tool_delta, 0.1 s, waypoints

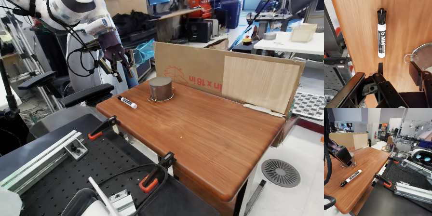R -169 251 632, 29 91 -31, 72 1 69, 46. Camera 356, -6 54 84, 99 11 0

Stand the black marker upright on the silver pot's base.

R503482522499529502501
